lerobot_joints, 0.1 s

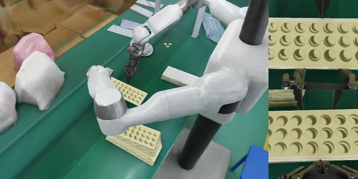R joints 28 59 -88 82 58 -23 -37, 504 17 121, 0 48 -88, 100 1 0, 0. L joints -26 -47 83 -82 -40 21 47, 501 130 124, 0 -42 -91, -100 -3 1, 63. Camera 32 686 1031, 34 -55 -76, -85 -53 0
{"right_j1.pos": 27.7, "right_j2.pos": 59.1, "right_j3.pos": -87.7, "right_j4.pos": 81.9, "right_j5.pos": 57.5, "right_j6.pos": -23.1, "right_j7.pos": -36.8, "right_grip.pos": 0, "left_j1.pos": -25.9, "left_j2.pos": -46.7, "left_j3.pos": 82.8, "left_j4.pos": -82.0, "left_j5.pos": -40.0, "left_j6.pos": 21.2, "left_j7.pos": 47.4, "left_grip.pos": 70}

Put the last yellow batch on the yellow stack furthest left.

{"right_j1.pos": 27.8, "right_j2.pos": 59.6, "right_j3.pos": -86.2, "right_j4.pos": 86.0, "right_j5.pos": 59.0, "right_j6.pos": -24.0, "right_j7.pos": -34.7, "right_grip.pos": 0, "left_j1.pos": -27.5, "left_j2.pos": -42.0, "left_j3.pos": 83.1, "left_j4.pos": -88.6, "left_j5.pos": -39.6, "left_j6.pos": 22.6, "left_j7.pos": 46.6, "left_grip.pos": 70}
